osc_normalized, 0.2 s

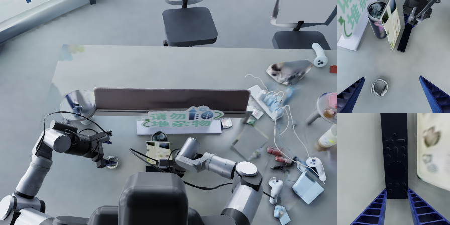R 351 -111 23, 1 20 -98, 100 -3 0, 38. L 375 188 226, 13 -65 -75, -95 -30 10, 102. Camera -23 -46 1301, 49 -2 -87, 0 -100 2

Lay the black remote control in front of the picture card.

[0.014, -0.002, -0.015, 0.000, 0.000, 0.000, 1.00, 0.000, 0.000, 0.000, 0.000, 0.000, 0.000, -0.99]
